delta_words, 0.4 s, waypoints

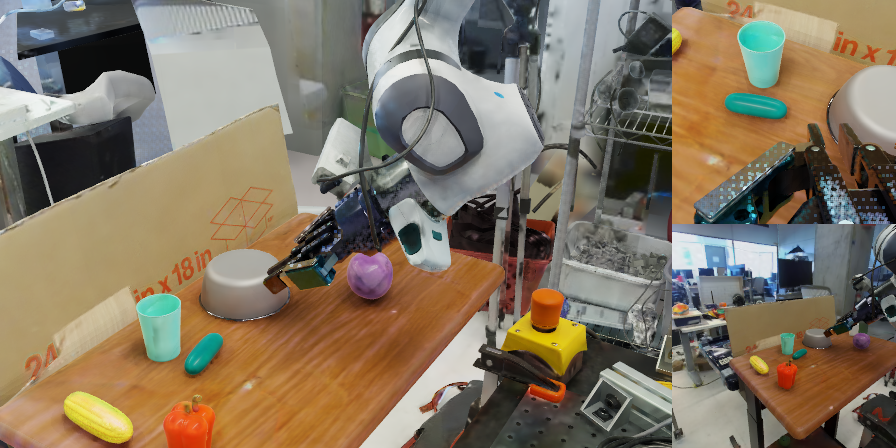R -68 478 833, -77 62 14, 13 -6 99, 19. Camera 559, 0 44 90, 100 0 0

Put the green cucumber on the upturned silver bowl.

R left 21 down 1 near 11 tipaway 14 ccw 30 tipright 4 open 53
